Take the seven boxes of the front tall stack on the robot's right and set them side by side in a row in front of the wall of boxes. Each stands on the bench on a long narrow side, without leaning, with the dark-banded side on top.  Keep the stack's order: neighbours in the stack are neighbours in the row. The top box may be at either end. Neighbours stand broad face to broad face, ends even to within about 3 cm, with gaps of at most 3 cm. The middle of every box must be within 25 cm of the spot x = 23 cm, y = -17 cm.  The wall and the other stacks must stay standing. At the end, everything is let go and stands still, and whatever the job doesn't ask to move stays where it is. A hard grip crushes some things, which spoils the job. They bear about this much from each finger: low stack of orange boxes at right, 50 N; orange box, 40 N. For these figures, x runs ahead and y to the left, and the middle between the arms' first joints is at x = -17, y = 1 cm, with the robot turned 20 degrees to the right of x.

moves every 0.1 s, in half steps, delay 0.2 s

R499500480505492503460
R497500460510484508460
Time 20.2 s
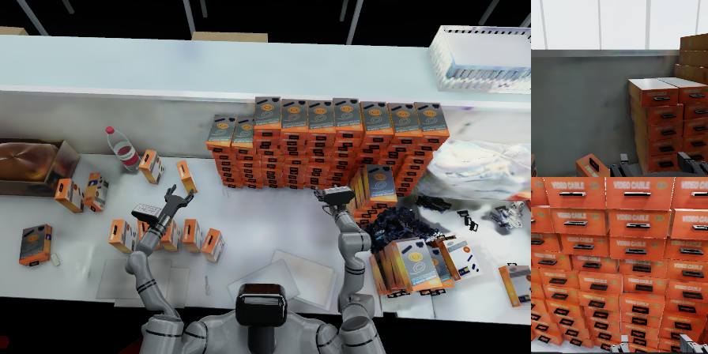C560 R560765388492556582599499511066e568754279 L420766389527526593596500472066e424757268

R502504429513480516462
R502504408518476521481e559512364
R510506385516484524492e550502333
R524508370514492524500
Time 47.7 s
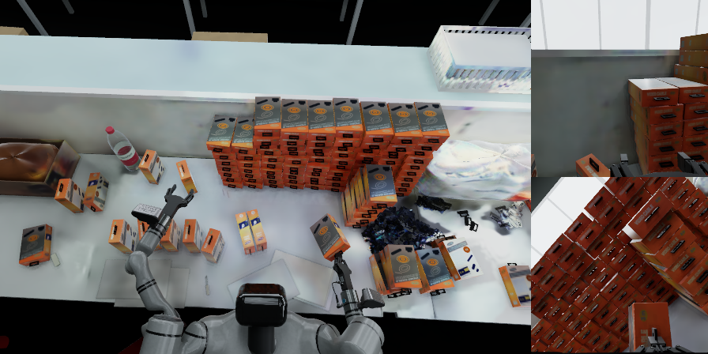C560 R567786332492521597571570491002e558741209 L420766389527526593596500472066e424757268

R390510580492476457499
R390508582492474455499
R393504584492472453499
R391500586493470450499
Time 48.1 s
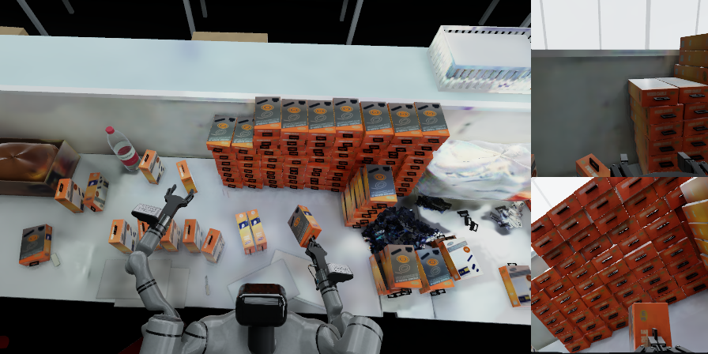C560 R544790347484532594588548498002e568748221 L420766389527526593596500472066e424757268

R387498587494470452499
R386502579493470459499e482500698
R384504571493472463499e457482682
R405516549497480472499
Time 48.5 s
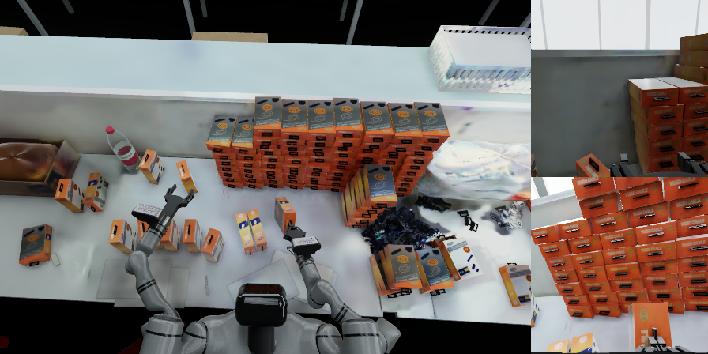C560 R523792364479545587598516515002e583754257 L420766389527526593596500472066e424757268

R421528526499488484499
R458542493497494492499
R483542473
R507542458495500497499
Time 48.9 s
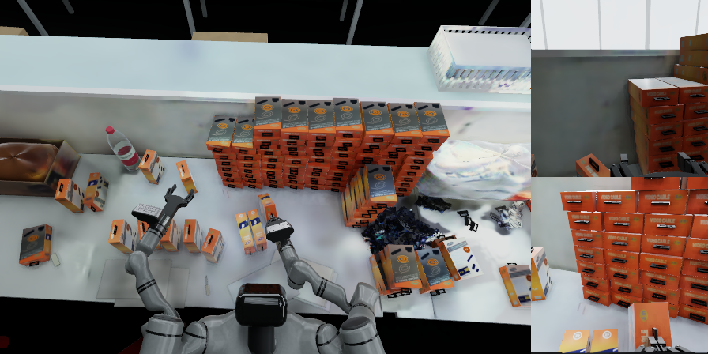C560 R507798371477551583597500526002e574752279 L420766389527526593596500472066e424757268

R516544451491500495499e516498489
R519554446487502496499e519496495
R522556450489500494499
R520560454489500496499
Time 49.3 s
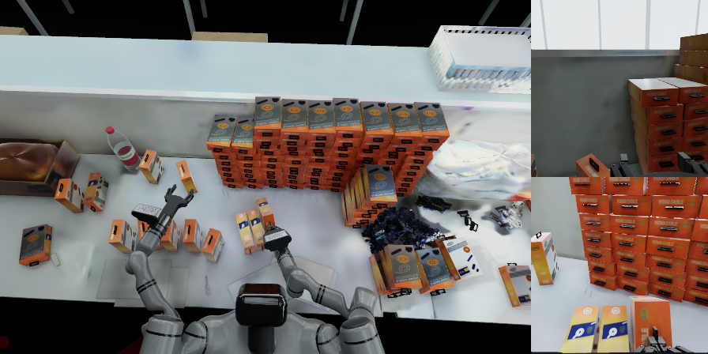C560 R506805363477554581596500527002e574754276 L420766389527526593596500472066e424757268

R519562458489502496499
R517562467489502496499
R513562471491502495499
R511550480493500495499e497498507
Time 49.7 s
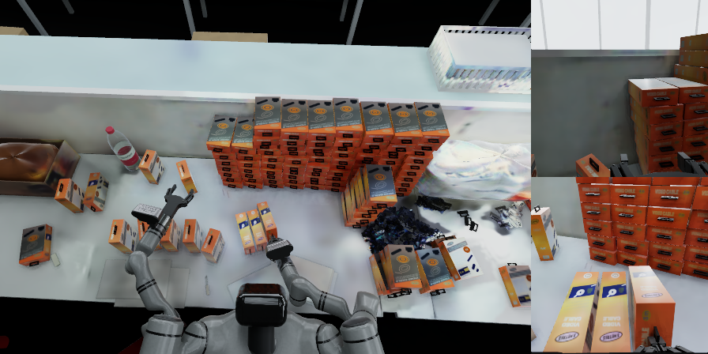C560 R509817355478561576596500527002e576754273 L420766389527526593596500472066e424757268

R507538484493500497499e498496513
R505518495
R504508497
R504502499
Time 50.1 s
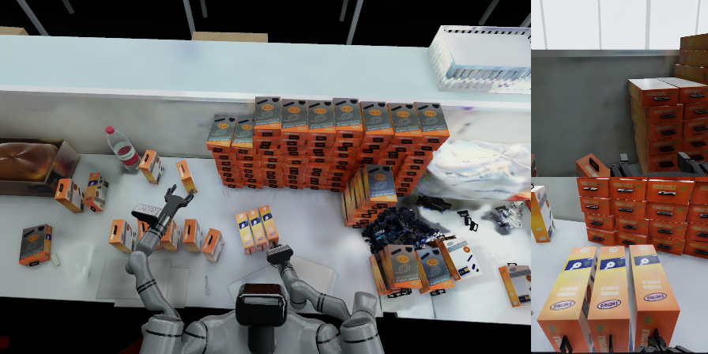C560 R510825351479565573596500527002e575754273 L420766389527526593596500472066e424757268

hold
hold
R502502500500500498515
R502502500500500498515
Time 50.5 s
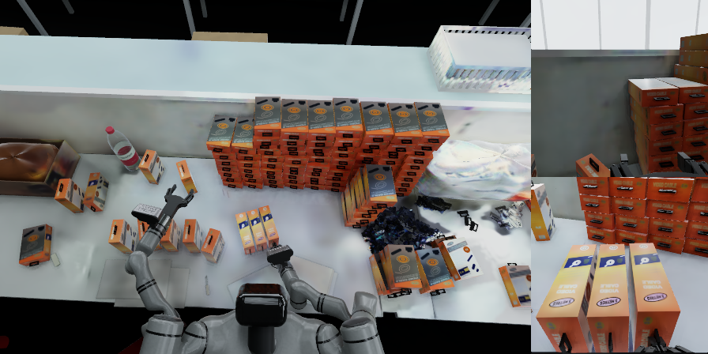C560 R511826351479565573596500527002e576754273 L420766389527526593596500472066e424757268

R506482487496500499512
R507466472487500498500
R548466459491504516500e575472479
R587474450497510531500
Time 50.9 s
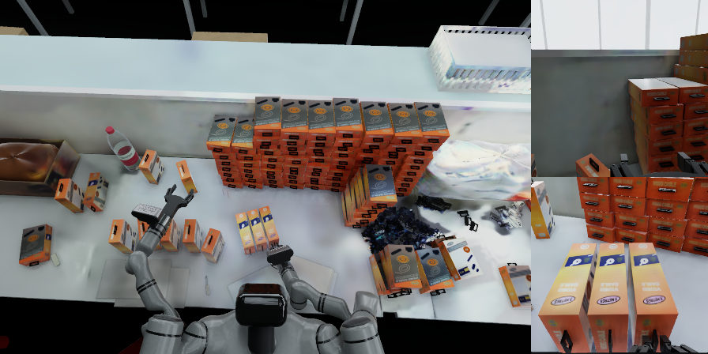C560 R511824349480567571596500527015e578753272 L420766389527526593596500472066e424757268

R627490439496516535500
R626488433495520539500
R628486429492526538500
R622486422490528536500
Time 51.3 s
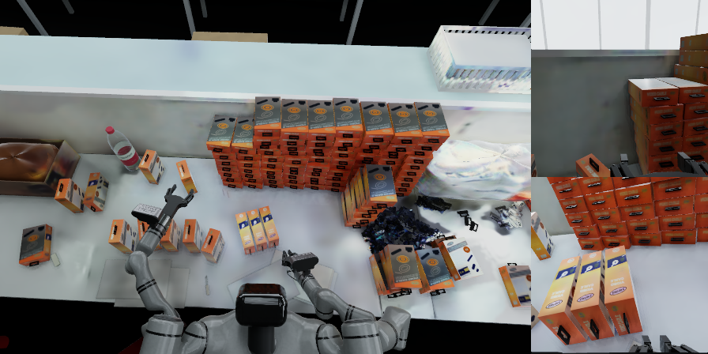C560 R526818339469564571595525519015e595746257 L420766389527526593596500472066e424757268

R616480419492530536500
R613482413492532534500
R606480410490536534500
R603474415492540536500
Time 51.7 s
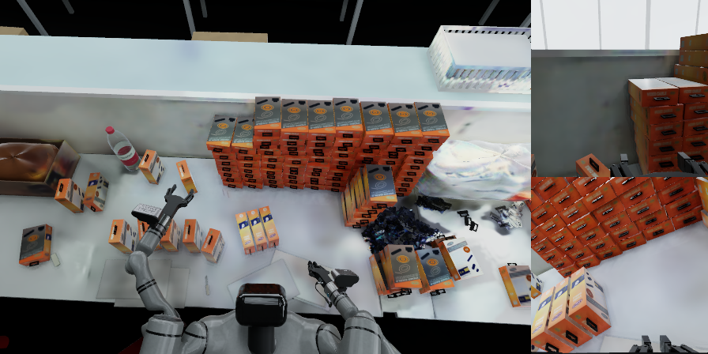C560 R551813325468558575586551498015e597734225 L420766389527526593596500472066e424757268

R604470419496542535500e421466420
R604468421500542533500e429472439
R603466425504542532500
R608464430506544533500
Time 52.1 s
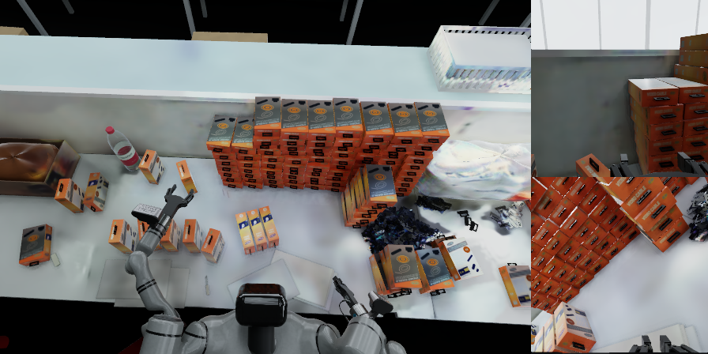C560 R573808309475554580567569474015e584726205 L420766389527526593596500472066e424757268

R611464438512544532500
R614464444516544532500
R620468457520542535500
R624470468526542534500
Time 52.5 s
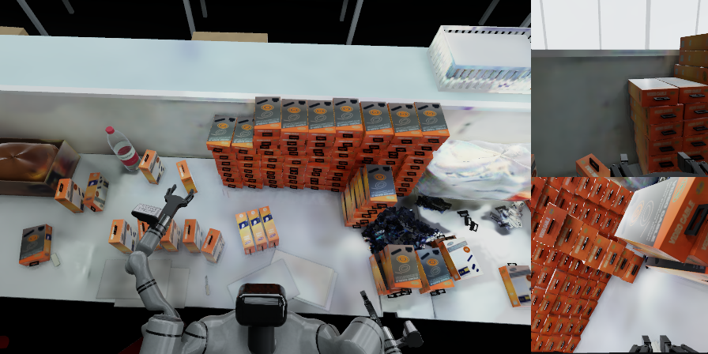C560 R595801295490545589539584462015e577724201 L420766389527526593596500472066e424757268

R619474493529538529500e518560548
R607480508529532527500e527564560
R574486518524522520500
R550490520517514513500
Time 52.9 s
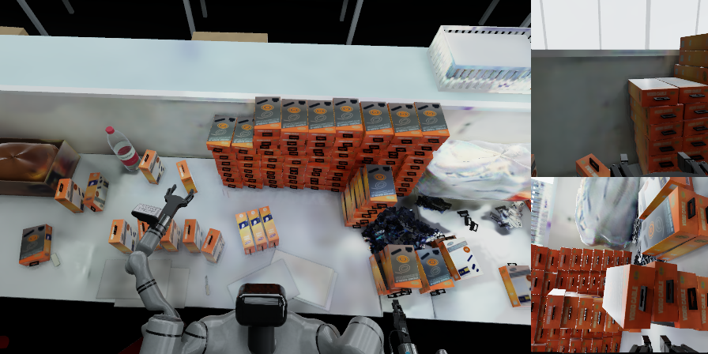C560 R621796288508530595507595470015e580731206 L420766389527526593596500472066e424757268

R523496514509506507500
R508498509
R499498504
hold
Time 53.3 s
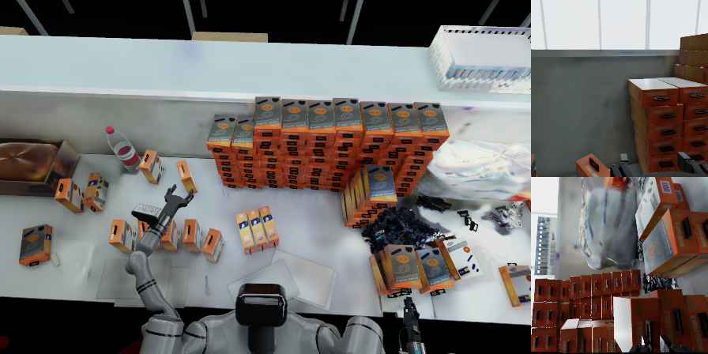C560 R630795290514522597497598479015e584737214 L420766389527526593596500472066e424757268

hold
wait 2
R502504514502502500500
R505506528504504499500
R503508542
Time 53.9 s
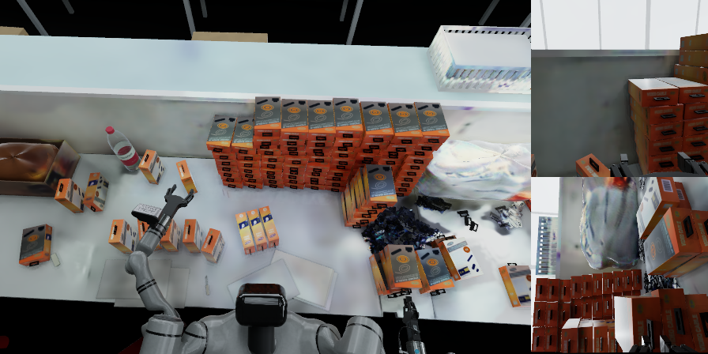C560 R630795291515521597497598479015e584738215 L420766389527526593596500472066e424757268

R504508544
R504506536
R503504526
R501502516500500500494
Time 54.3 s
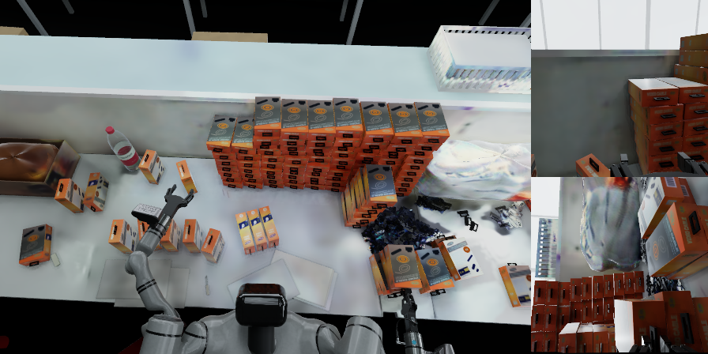C560 R631797298516520597497598481015e584740217 L420766389527526593596500472066e424757268

R500500510500500502494
R499500506500500502491
R499500506500500500493
R499480504508500499495
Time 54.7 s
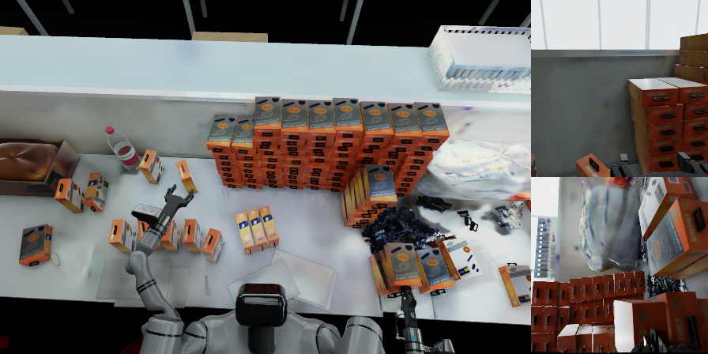C560 R631797301517520597497598481009e584741218 L420766389527526593596500472066e424757268

R498460502516500497500
R500452502518500497500
R498456502516500497500
R498472502510500498499
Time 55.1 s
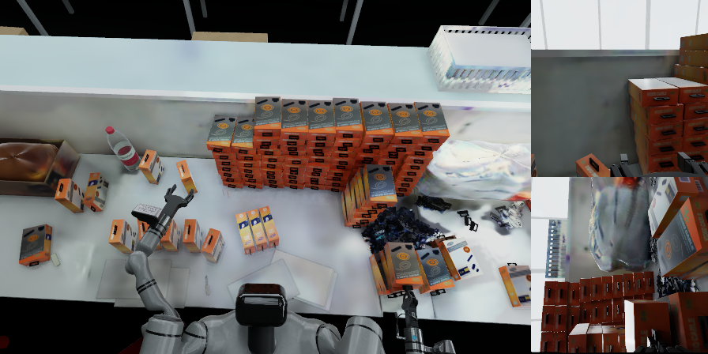C560 R631792301517513598498599487002e584741218 L420766389527526593596500472066e424757268

R498488502
R500494500
R500494500
R500494502
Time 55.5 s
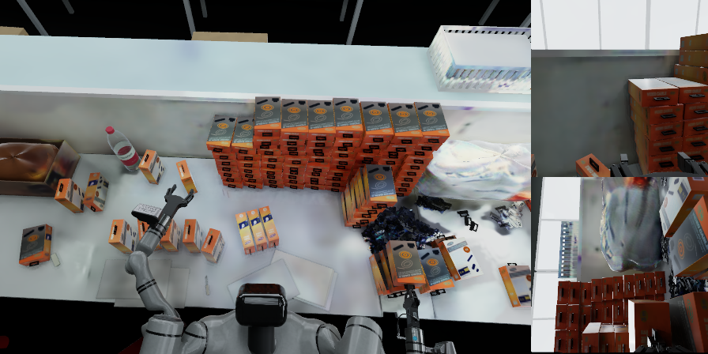C560 R631788301517508598499600492002e583742218 L420766389527526593596500472066e424757268

R500494502
R500496502
hold
hold
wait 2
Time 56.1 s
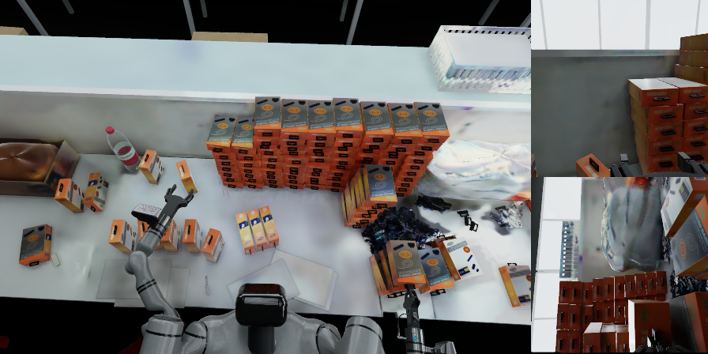C560 R631788302517508598499600493001e583742218 L420766389527526593596500472066e424757268

R476500504500494490499
R451500509499490482499
R412504521497484472499
R389510528493480463499
R375514540489480461499
R374516546487482460499
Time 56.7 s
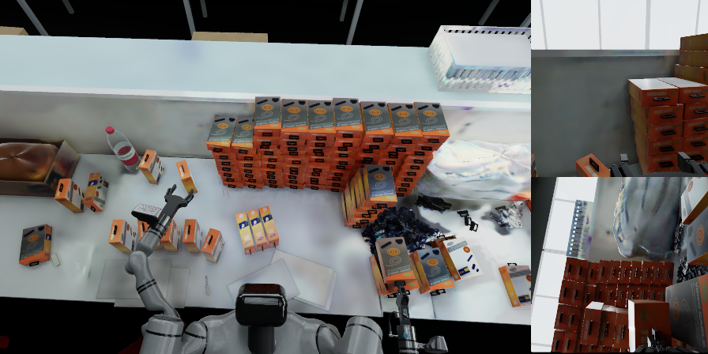C560 R619787305509506599517598492001e579742215 L420766389527526593596500472066e424757268

R375518554485484460499
R380520559485484462499
R384518567485484462499
R387518573485484460499e456510504
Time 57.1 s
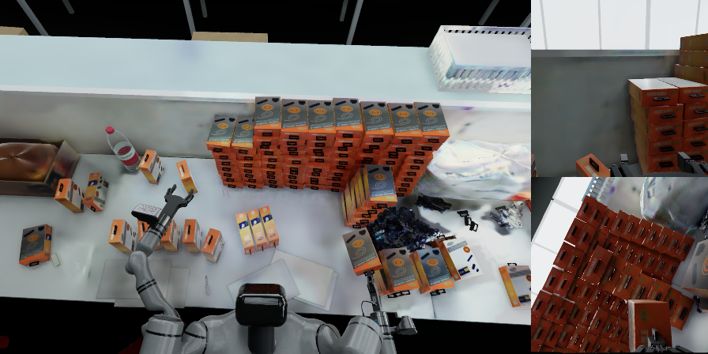C560 R594790316498514599547588488001e567741210 L420766389527526593596500472066e424757268

R390514578487482458499
R392512580488480457499
R395508583490476455499
R395506587492474453499
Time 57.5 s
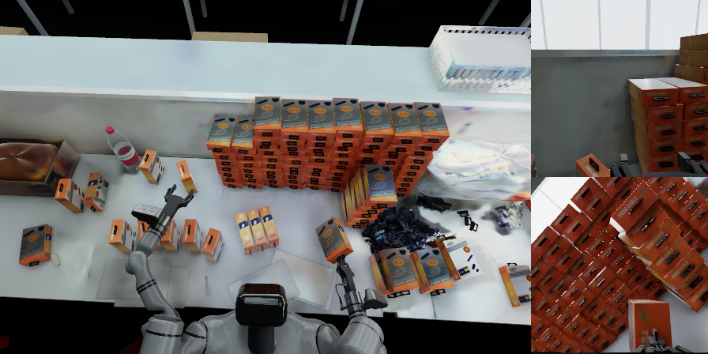C560 R571793331491526596572569488001e562743211 L420766389527526593596500472066e424757268

R400502589493472448499
R402496590495468446499
R405492594498464441499
R401494596498462441499
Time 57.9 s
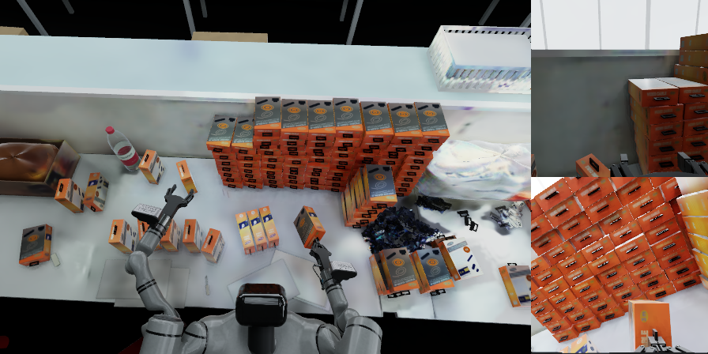C560 R549795348484537592590543499002e577747225 L420766389527526593596500472066e424757268

R400498589498468454499e514494707
R402506580499472462499e476490675
R423522556500482476499
R435532534500490490499
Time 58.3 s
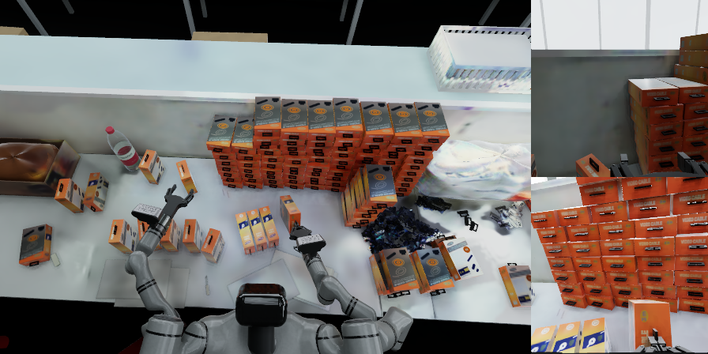C560 R530796365478547586598508521002e592748263 L420766389527526593596500472066e424757268

R467546496497496496499
R489544471498498498499
R509550456493500497499
R516552451491500495499
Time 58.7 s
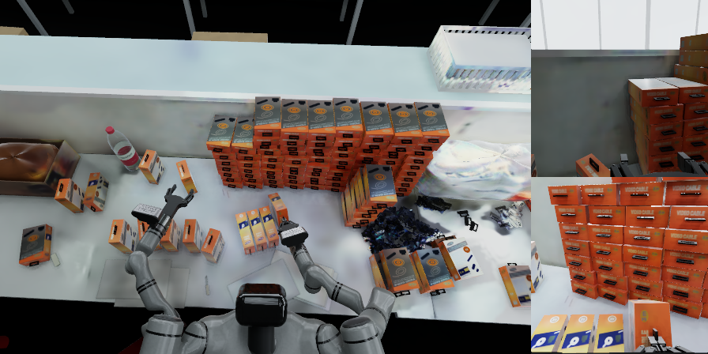C560 R520803370476549584596500527002e585749274 L420766389527526593596500472066e424757268

R516562451489502496499
R516564454489502496499
R514564461489500498499
R511562468491500497499
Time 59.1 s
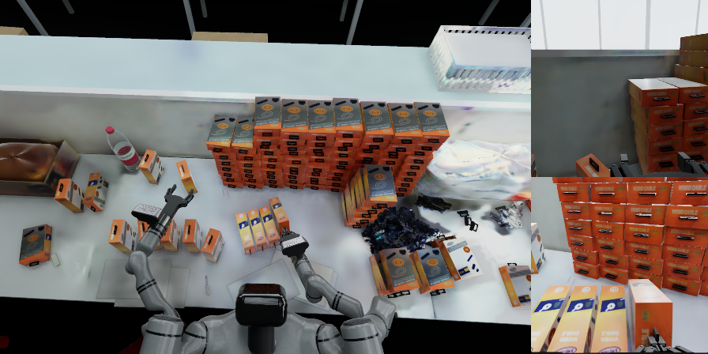C560 R522813361477554581596500527002e585751269 L420766389527526593596500472066e424757268

R508552476493500495499
R505540483493500497499
R503522491
R501510496
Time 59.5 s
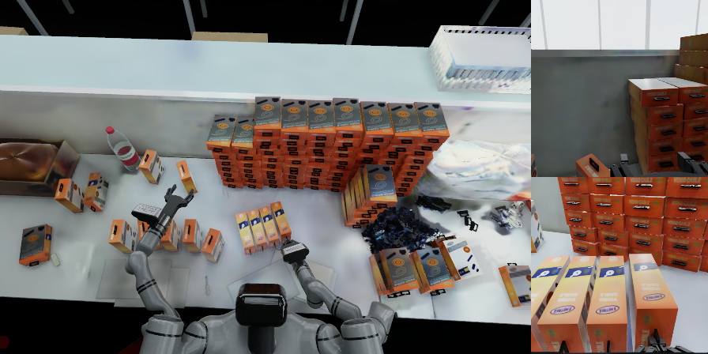C560 R524824356478559578596500527002e584753265 L420766389527526593596500472066e424757268

R499504496
hold
hold
hold
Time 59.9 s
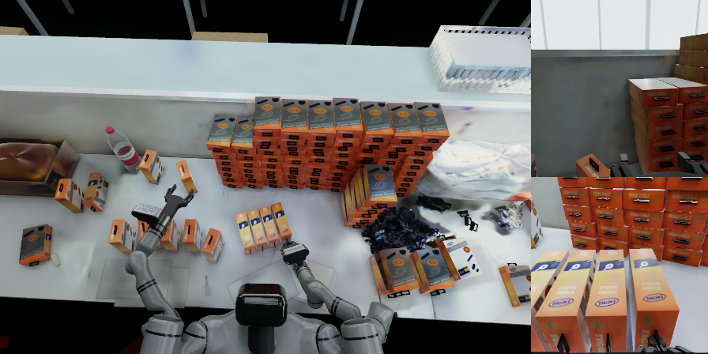C560 R524825355478559577596500527002e584753265 L420766389527526593596500472066e424757268

hold
hold
R500500500500500500515
R500500500500500500515
R504486489494500499512
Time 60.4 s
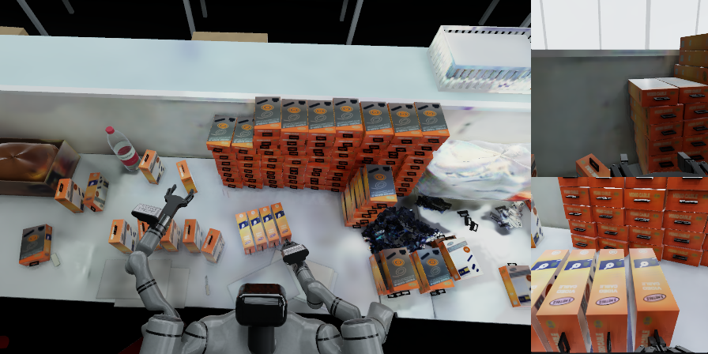C560 R524826355478560577596500527003e584753265 L420766389527526593596500472066e424757268

R506474479489500496500
R540468463492506510500
R574472445496512525500
R610488430498520533500
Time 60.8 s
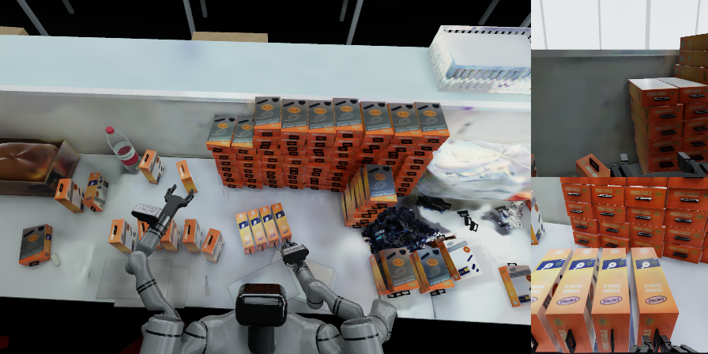C560 R524822351477563574596503527015e587751264 L420766389527526593596500472066e424757268

R614494423498522537500
R613500415494526536500
R608500410490528534500
R602496409490532534500
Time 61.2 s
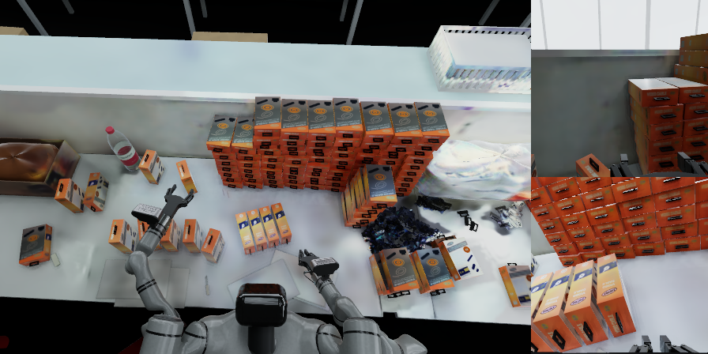C560 R543818339473557577595528513015e595744240 L420766389527526593596500472066e424757268

R598492410490534534500
R594488412490538536500
R597484416492540536500e442466433
R597484416494542536500e444470445
